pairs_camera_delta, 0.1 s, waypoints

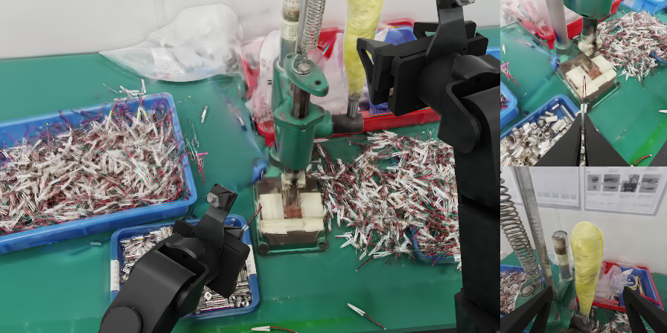R 160 -143 618, -36 -59 72, 93 -30 22, 70. L -19 96 768, 47 -22 86, 83 43 -34, 2. Camera 803, 0 -58 -81

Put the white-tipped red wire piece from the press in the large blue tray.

R: position x=+4 y=+3 z=-2 rotation rx=+1.0 ry=+0.5 rz=+0.5 grip=+1 | L: position x=-71 y=-30 z=+25 rotation rx=-1.9 ry=-2.4 rz=+1.0 grip=-2
